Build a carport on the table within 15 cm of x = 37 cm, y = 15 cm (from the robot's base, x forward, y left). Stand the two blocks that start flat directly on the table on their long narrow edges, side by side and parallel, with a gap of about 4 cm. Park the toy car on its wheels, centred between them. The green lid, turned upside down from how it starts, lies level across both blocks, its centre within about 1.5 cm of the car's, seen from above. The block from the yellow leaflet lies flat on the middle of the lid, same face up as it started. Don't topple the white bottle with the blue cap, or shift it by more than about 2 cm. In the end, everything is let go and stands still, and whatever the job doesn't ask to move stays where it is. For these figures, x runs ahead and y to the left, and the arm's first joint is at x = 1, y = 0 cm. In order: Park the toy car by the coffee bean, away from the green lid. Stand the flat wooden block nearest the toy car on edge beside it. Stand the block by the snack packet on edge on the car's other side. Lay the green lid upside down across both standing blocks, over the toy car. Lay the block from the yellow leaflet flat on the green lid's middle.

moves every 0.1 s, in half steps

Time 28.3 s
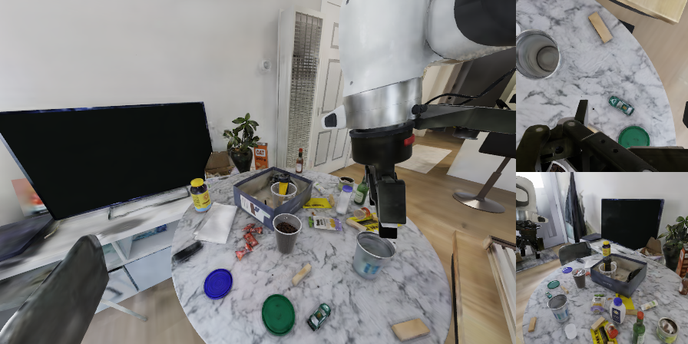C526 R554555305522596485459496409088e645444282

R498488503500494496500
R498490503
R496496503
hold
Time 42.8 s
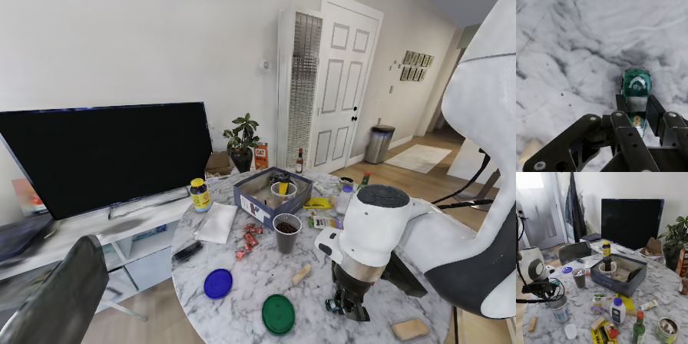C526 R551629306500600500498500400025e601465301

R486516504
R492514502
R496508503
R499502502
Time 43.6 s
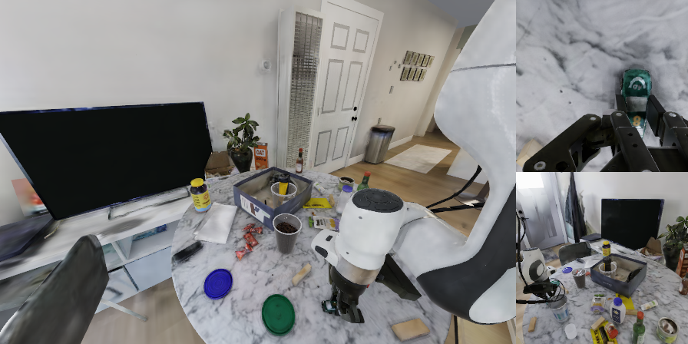C526 R549631307500600500497500400025e599467300

R503498502
hold
hold
hold
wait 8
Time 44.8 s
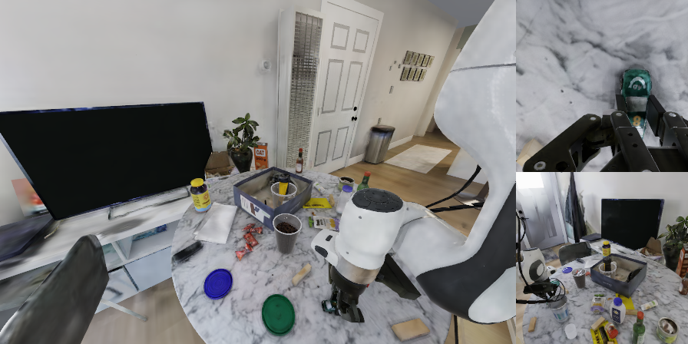C526 R549631307500600500498500400025e599467301

R503498499500500500526
R503498499500500500526
R503498499500500500526
R501498498500500500517
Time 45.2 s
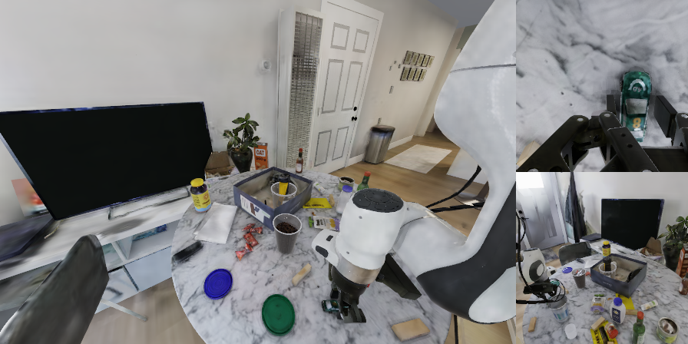C526 R550631307500600500498500400046e599466301

R498496499500500500508
R498496499
R498496499
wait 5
R501492498
R501484498
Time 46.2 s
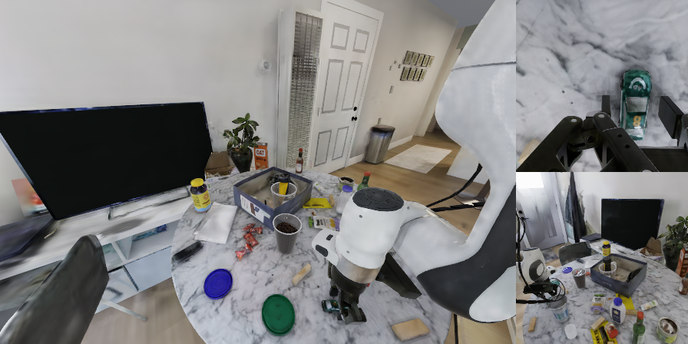C526 R549630307500600500498500400050e599466300

R507468495499498497500
R517454494499498493500
R544450488500494484500
R566450480501492478500
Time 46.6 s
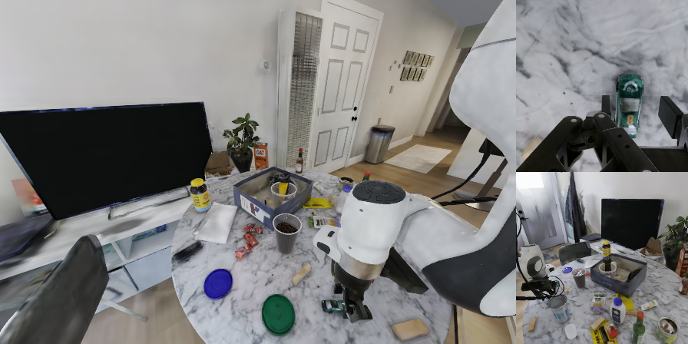C526 R553625306506600500500500400050e604462299

R564462481500492479500
R573472477501490478500
R580480476500490475500
R581486474501490473500
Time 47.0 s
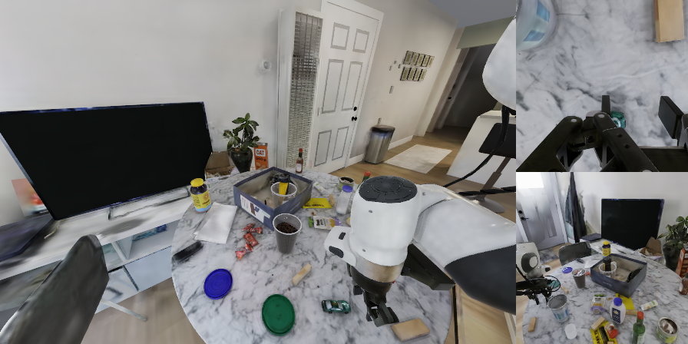C526 R565621303519598501504500400050e609457297

R585486472502488471500
R585486472503486470500
R580486471505486471500
R574488475506486473500
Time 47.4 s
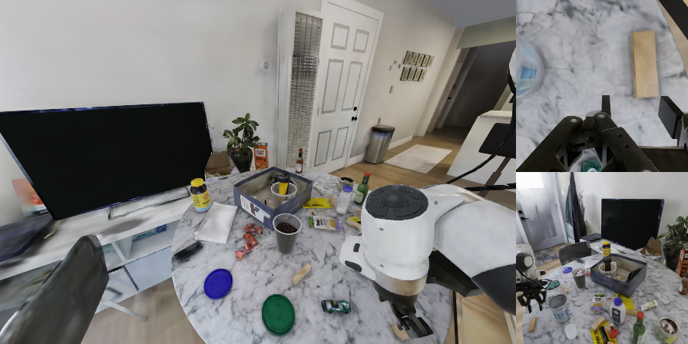C526 R578620298535594502510499400050e612455294

R565490479506488476500
R554494485507488479500
R542496491507490483500
R525506496507492488500
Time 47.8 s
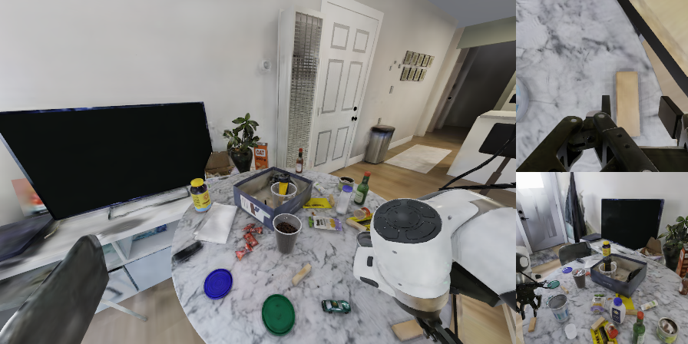C526 R588619295546589505515498401050e612455293

R513516498507494492500
R504522500506496494500
R502528501506496494500
R495532502507498495500
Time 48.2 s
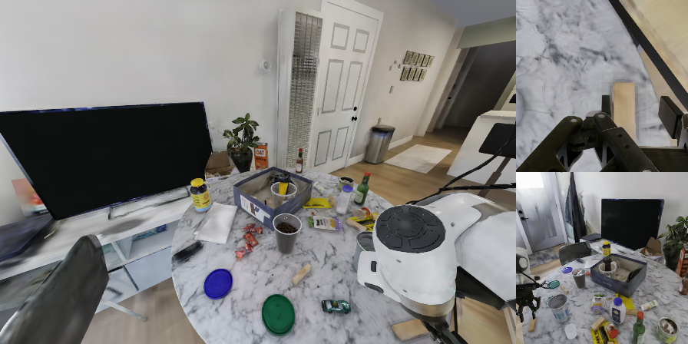C526 R591619295548587506517497401050e611455292

R489534503506498497500
R479536504507498499500
R476532505507500499500
R476528505506500501500
